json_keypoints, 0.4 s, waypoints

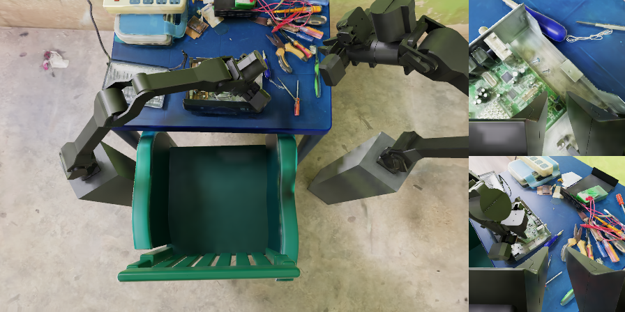R 228 -209 279, 50 57 -66, 75 -66 1, 17. L 248 -41 35, 34 -36 -87, -73 -68 -1, 17. Camera -176 10 897, 22 0 -98, -2 -100 -1
{"right": {"points": [167.6, -277.3, 357.5, 213.7, -197.3, 278.8, 241.4, -221.4, 279.0]}, "left": {"points": [207.4, 1.7, 139.4, 234.0, -53.9, 34.7, 261.5, -28.5, 34.9]}}

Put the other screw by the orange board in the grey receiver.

{"right": {"points": [167.6, -277.4, 357.6, 213.7, -197.3, 278.8, 241.5, -221.6, 279.1]}, "left": {"points": [203.8, 4.8, 154.2, 230.0, -51.3, 49.6, 258.6, -24.9, 49.8]}}
